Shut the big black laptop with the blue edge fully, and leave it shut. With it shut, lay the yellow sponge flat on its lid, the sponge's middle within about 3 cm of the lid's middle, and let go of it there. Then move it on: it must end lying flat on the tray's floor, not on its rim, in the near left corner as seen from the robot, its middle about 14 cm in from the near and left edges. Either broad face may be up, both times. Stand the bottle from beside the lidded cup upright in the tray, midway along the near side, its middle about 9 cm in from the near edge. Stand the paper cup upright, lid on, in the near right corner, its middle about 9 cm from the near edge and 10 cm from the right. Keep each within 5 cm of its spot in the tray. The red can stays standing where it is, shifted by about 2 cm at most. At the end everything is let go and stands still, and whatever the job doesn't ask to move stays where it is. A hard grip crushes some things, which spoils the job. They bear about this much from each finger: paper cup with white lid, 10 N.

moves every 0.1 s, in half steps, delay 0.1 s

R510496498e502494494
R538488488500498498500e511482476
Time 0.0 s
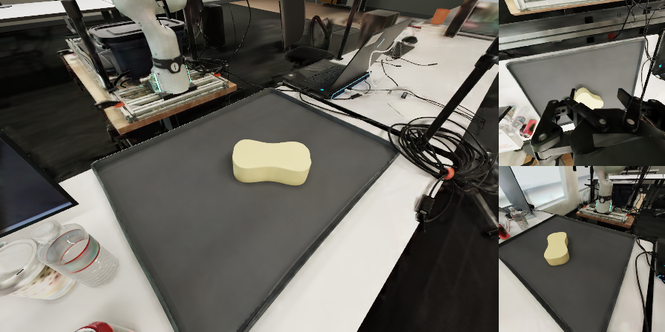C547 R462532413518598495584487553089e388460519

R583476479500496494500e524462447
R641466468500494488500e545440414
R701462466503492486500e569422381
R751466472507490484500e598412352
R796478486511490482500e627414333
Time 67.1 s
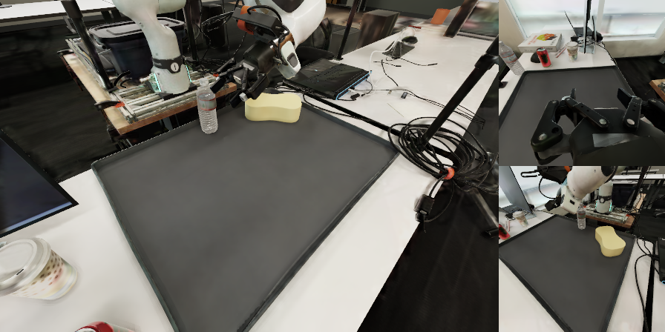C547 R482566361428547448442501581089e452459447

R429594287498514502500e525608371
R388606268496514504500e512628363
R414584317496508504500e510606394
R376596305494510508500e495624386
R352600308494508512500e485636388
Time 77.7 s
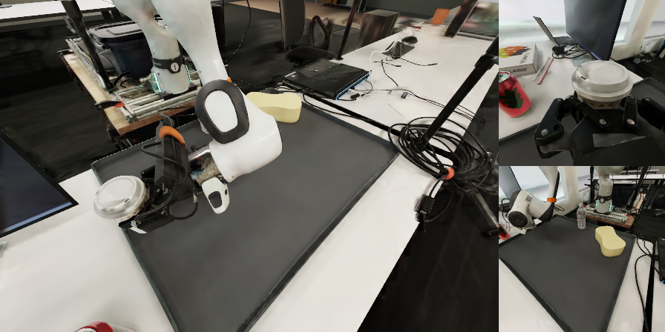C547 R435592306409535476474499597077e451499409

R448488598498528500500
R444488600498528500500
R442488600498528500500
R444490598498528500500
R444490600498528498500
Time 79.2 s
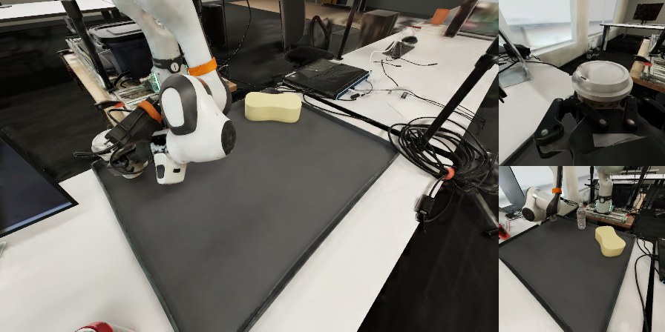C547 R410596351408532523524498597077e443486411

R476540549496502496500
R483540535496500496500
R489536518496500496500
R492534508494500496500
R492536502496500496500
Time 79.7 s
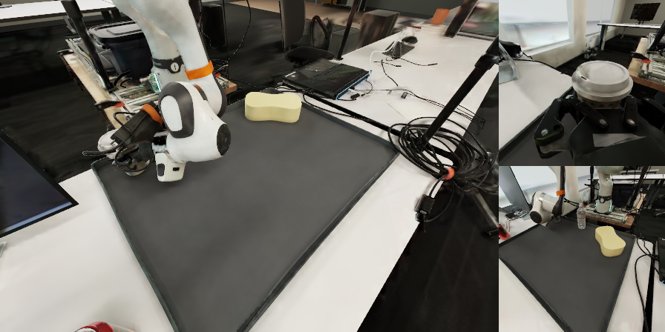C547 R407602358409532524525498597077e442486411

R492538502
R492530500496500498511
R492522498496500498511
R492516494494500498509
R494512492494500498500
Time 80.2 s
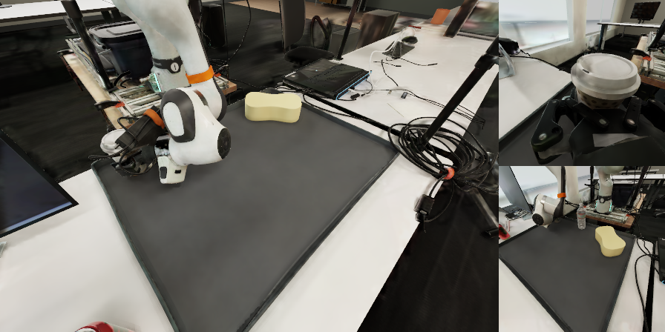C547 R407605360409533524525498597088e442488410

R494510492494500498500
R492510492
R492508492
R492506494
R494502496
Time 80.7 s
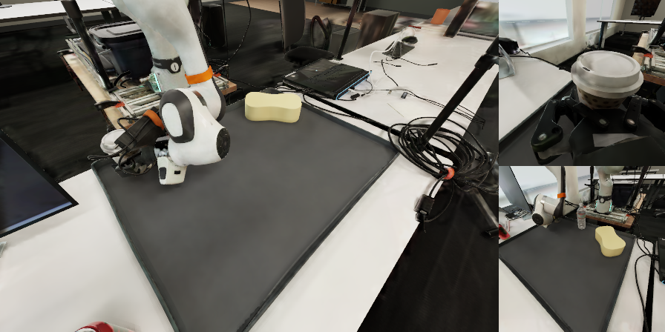C547 R407606359409534524526500597089e442488410

R496500496
R512498494
R526498491
R547494486
R565490485
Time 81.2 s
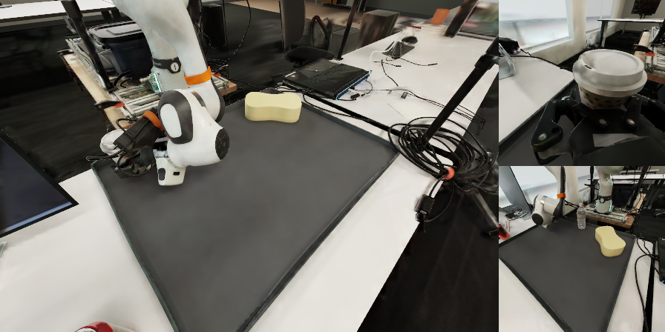C547 R407607358409535524525501597089e442488410

R578480487
R578470493
R570468497506504502500
R568454497506504502500
R568442497508506502500
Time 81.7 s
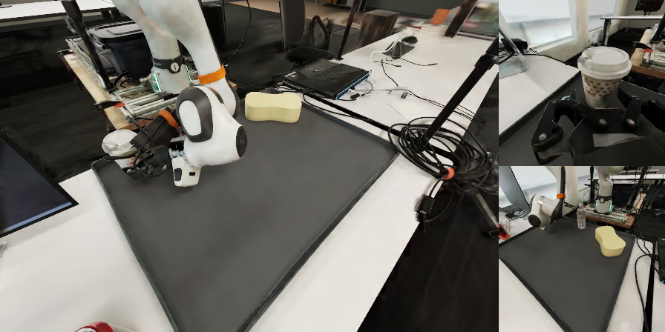C547 R418604354409535520523503597089e446490411

R552450502508506502500
R536464509510504500500
R521478513510504500500
R511486518510504500500
R509486520510504502500
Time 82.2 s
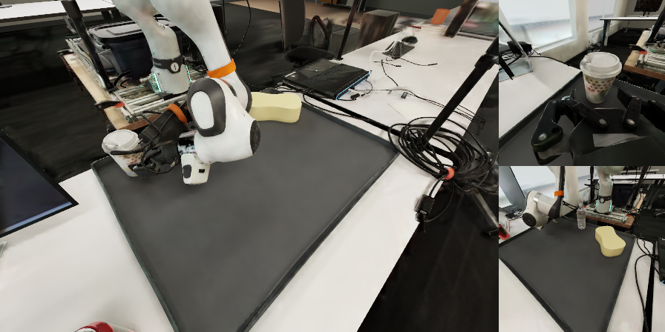C547 R424599351409535521523504597089e448490411

R511486520508504500500
R511488514506504500500
R510490508
R506492504
R502496502
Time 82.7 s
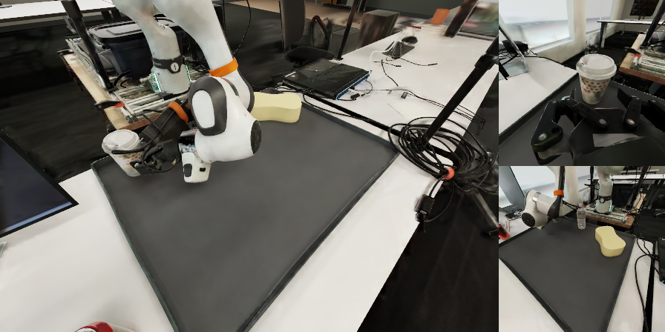C547 R425598353409534524525500597089e448490412

hold
hold
hold
hold
hold
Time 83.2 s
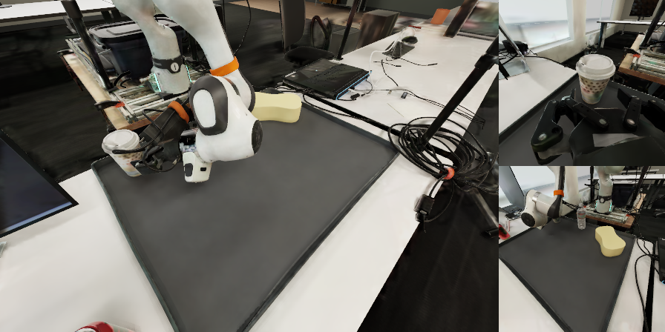C547 R426598353409534524526500597089e448490412

hold
hold
hold
hold
hold
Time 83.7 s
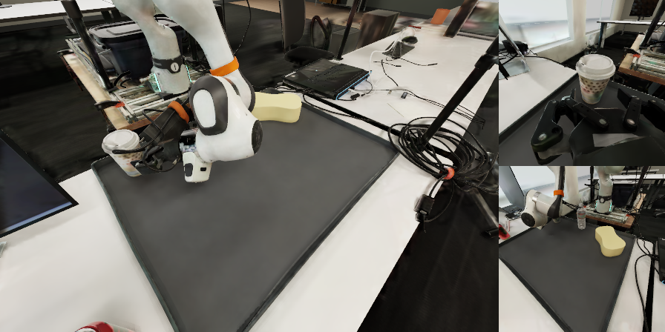C547 R426598353409534524526500597089e448490412

hold
hold
hold
hold
hold
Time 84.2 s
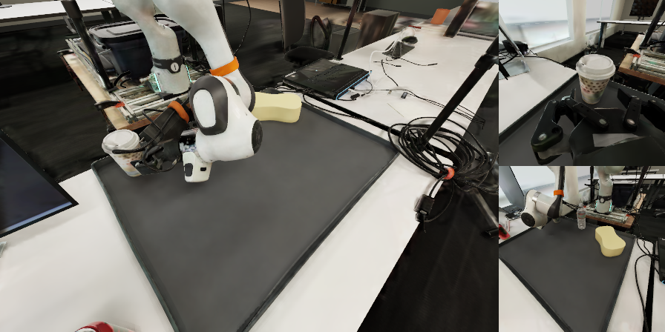C547 R426598353409534524526500597089e448490412

done
